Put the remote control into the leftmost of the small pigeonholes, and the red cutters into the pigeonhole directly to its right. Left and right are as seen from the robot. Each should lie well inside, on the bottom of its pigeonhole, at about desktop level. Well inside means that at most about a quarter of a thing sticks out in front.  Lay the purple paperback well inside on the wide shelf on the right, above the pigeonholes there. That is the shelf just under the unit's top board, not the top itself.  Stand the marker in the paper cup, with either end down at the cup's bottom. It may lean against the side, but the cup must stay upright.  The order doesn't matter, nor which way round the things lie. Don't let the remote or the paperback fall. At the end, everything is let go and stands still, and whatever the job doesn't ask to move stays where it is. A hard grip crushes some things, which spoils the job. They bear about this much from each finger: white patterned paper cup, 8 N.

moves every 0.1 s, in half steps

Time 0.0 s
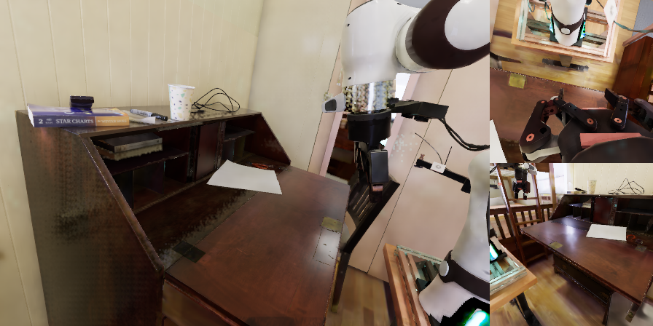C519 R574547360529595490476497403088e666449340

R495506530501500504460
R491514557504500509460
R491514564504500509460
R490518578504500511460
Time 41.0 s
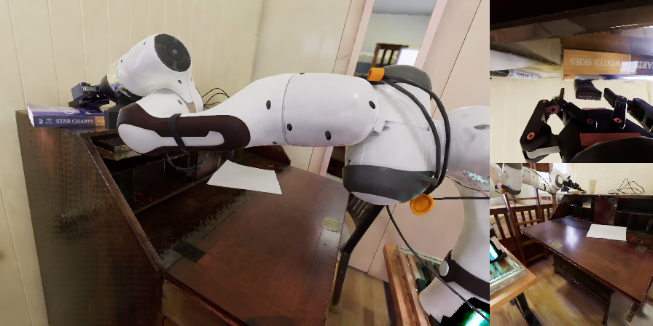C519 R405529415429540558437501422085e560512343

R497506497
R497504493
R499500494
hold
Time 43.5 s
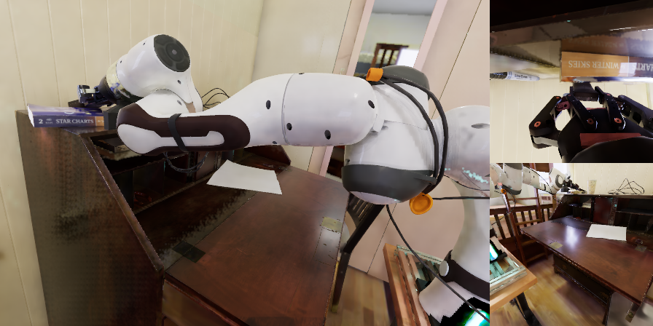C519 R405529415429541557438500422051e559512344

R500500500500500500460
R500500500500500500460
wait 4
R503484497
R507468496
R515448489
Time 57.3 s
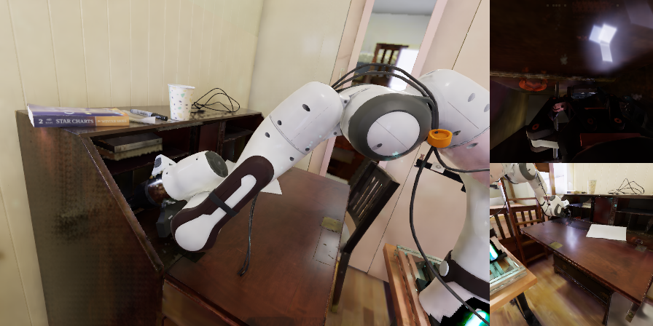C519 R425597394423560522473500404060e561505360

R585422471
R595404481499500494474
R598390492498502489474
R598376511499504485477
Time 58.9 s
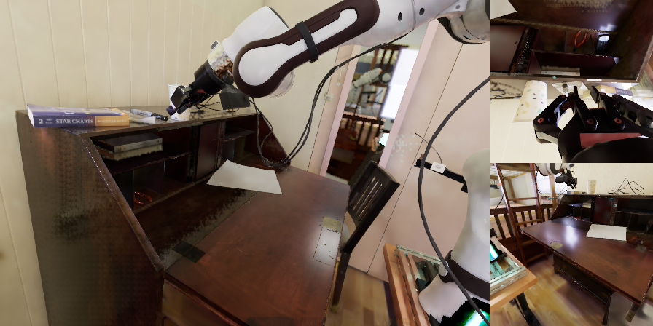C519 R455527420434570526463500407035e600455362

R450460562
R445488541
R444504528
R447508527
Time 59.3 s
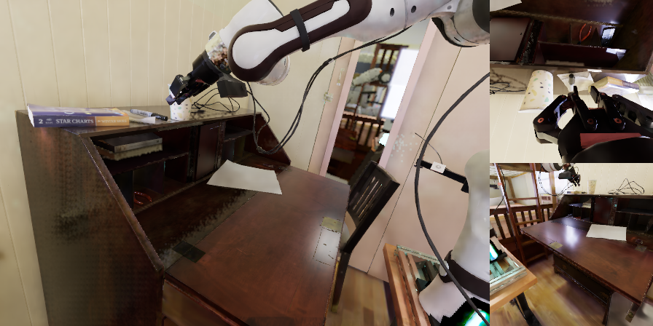C519 R452523425434570527463500407035e598456364

R450506529
R454502530
R456500531
R461498528
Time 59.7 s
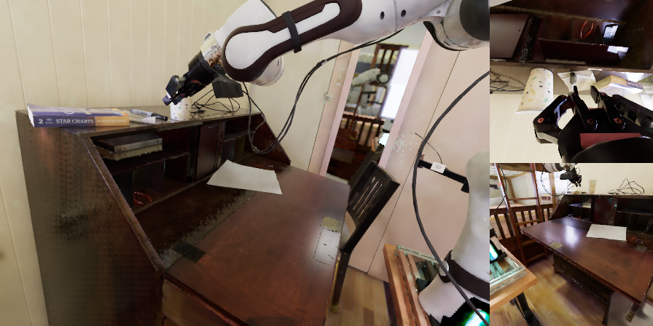C519 R449523427434571527463500407035e595458365

R464500522
R469500519
R472500516
R472500514
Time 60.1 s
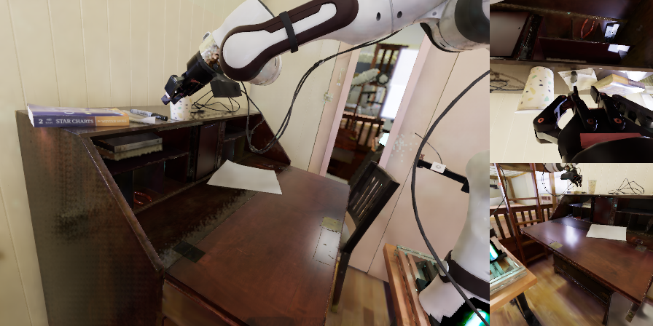C519 R448523428435571527463500407035e594459366

R474500514
R474496514
R479490511
R484486507
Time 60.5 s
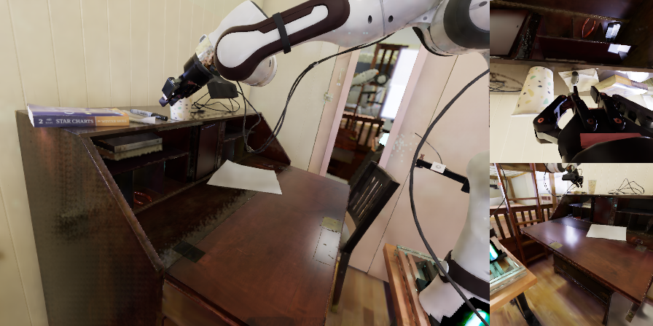C519 R446525429435571526464500407035e592461367

R491486502
R498490500
R502494499
R504498499
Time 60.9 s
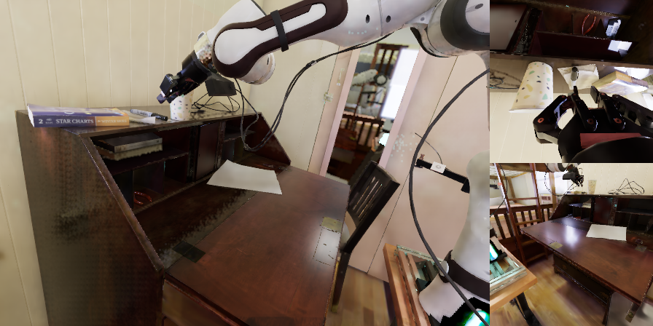C519 R444523430434570526464500407035e591462367

R505502497
R505502497
R505502497
R505502497
R505502497
R505502497
R505502497
R505502497
R504500499
R504500499
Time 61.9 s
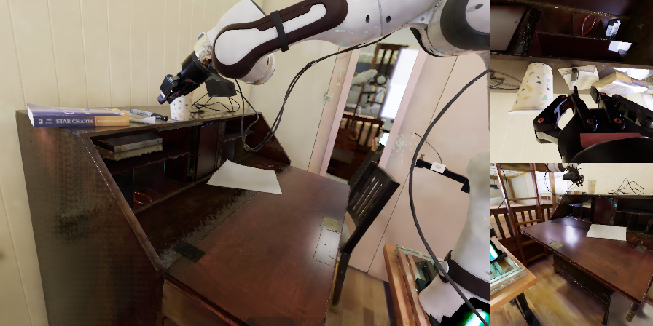C519 R445524430434571526464500407035e591462367

R504498499
R504498499
R504496499
R502496499
R502496499
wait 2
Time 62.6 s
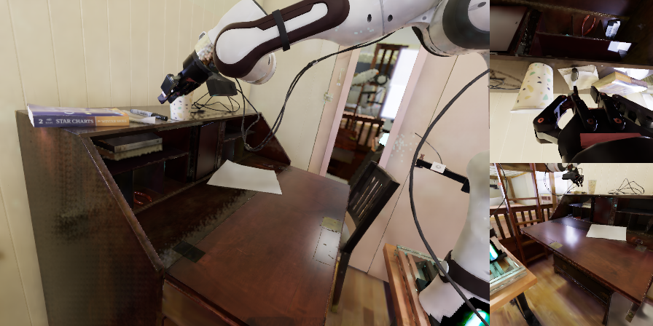C519 R445523429434571526464500407035e592461367

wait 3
R491516510501500504500
R485532521504500509500
R476548533505500514500
R470560542506498518500
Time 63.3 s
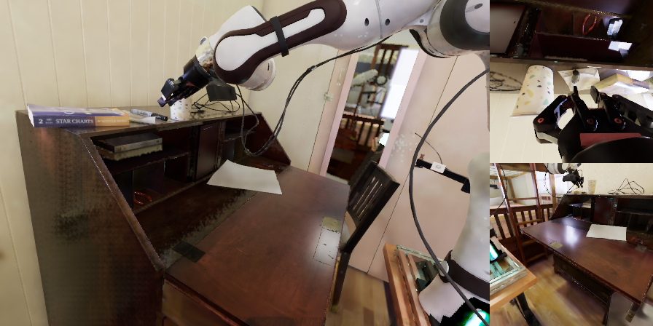C519 R445526430432568526464500407035e591462368

R467560544507498516500
R468554542505500514500
R470544532504500509500
R467532525503500507500
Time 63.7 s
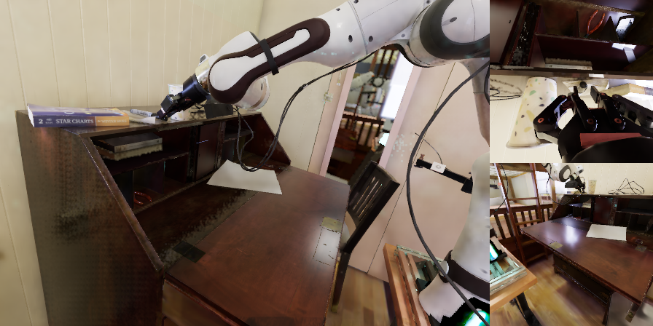C519 R443535434429565527464500407035e588466372

R469516519503500507500
R469506517503500507500
R474500516503500507500
R476498517503500505500
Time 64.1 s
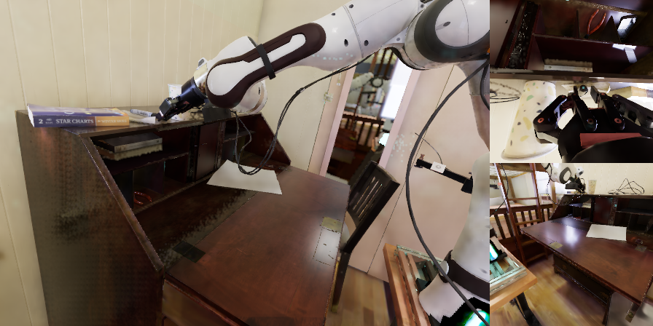C519 R442537434429565527464500407035e586468373

R477498517
R477500517
R480502516
R485502511
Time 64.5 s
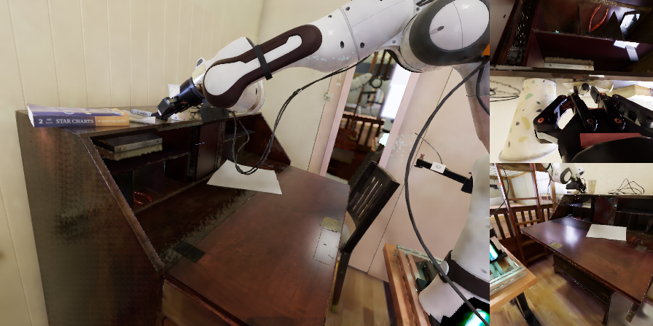C519 R440537436428564528464500407035e585469373

R492502506501500502466
R498498501500500502466
R500496498500500500469
R503496497500500500479
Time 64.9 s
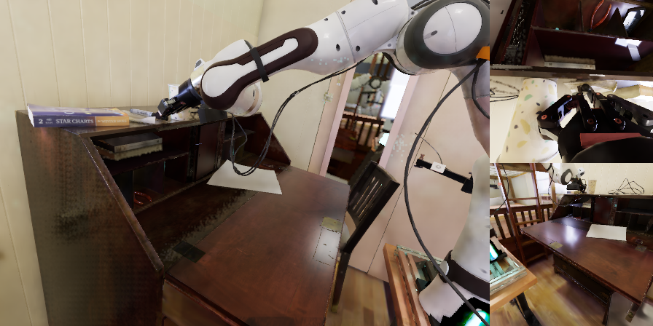C519 R439537437427563528464500407019e584470374

R503496497500500500482
R503498497498500500482
R503498497498500500482
R505498497
R505498497
R504500499
R504500499
R506476491
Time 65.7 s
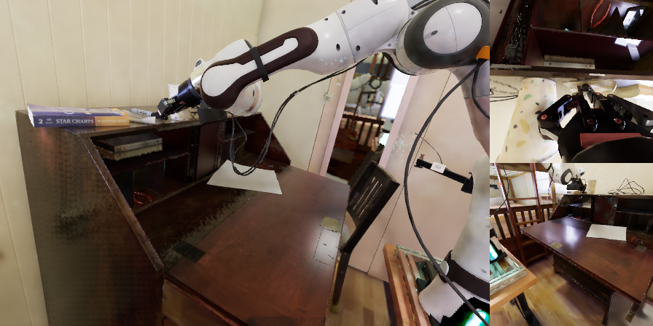C519 R439537437427562528464500407019e584470374

R506454485
R504428472
R502412464
R501392453
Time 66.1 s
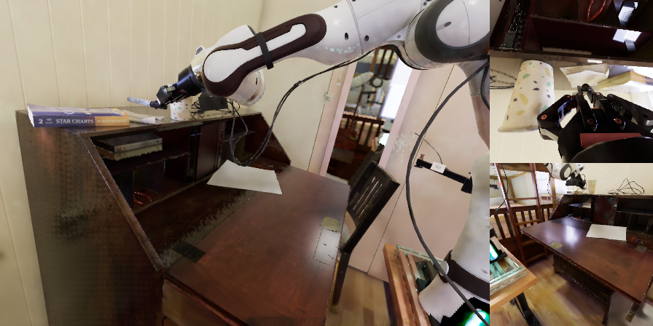C519 R438528435426561528465500406019e586468372

R500378449
R499382451
R500392457
R502434476499504496490
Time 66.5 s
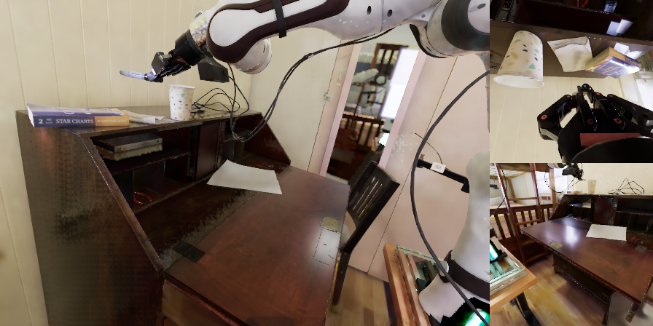C519 R437507426425561526467499406019e591462366

R504472493499504496490
R503500503499506494490
R503514507499506494490
R501512506499506496490
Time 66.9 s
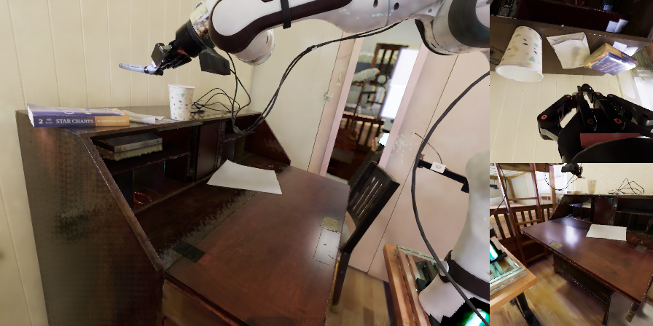C519 R438504425426562526467500406019e592461365

R499510504501506496490
R497508503
R498506501
R496504501
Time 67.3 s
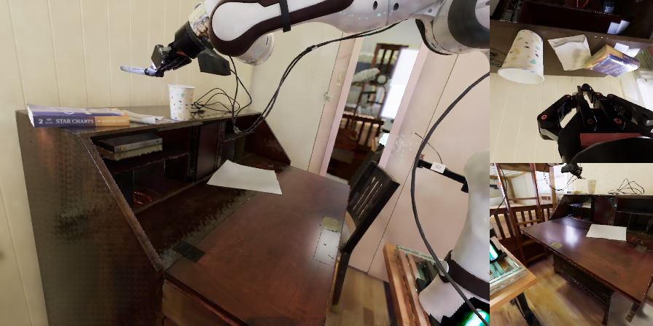C519 R438506425427563528464500407019e592461365

R497500503
R497498503
R498498501
hold
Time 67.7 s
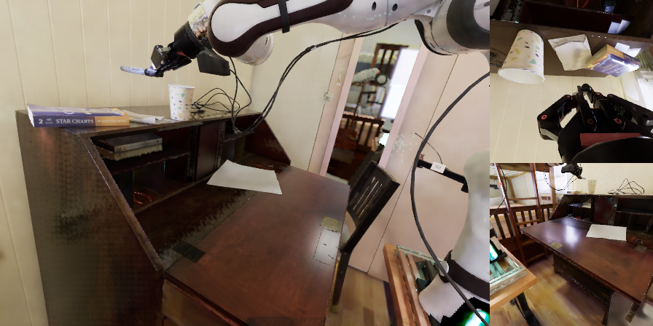C519 R438506426427563528464501407019e591461365

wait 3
R500500500e501500502
R500498500502496499490e501500502
R501496502507492496490e501500502
R501494504514486493490e501500504
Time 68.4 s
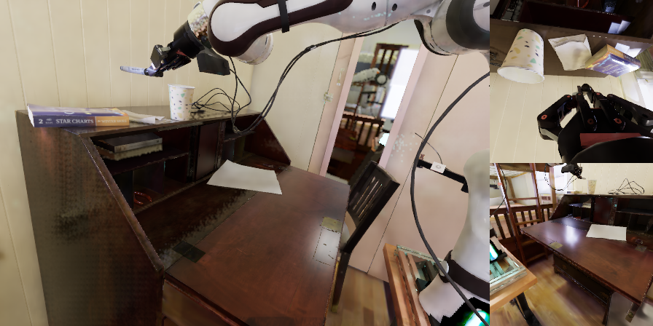C519 R437505425428563528465502406019e591461365

R502490509523480491490e501500504
R504488511529476488490e503500507
R505488515534472485490e503500507
R508486518539468482490e502500509
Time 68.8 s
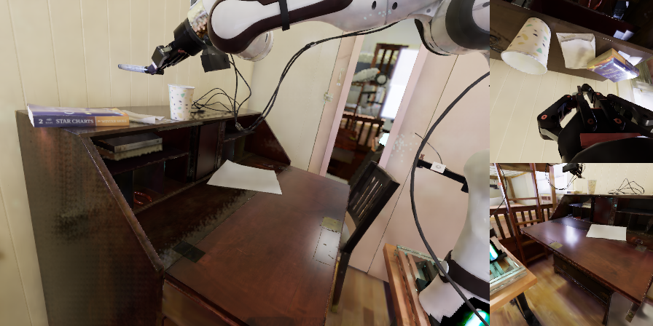C519 R438504426428563529474514405019e591461365

R508484520544464479490e504500509
R509480523548462478490e504500509
R509478523551458475490e504500509
R509478523553456473490e504500509
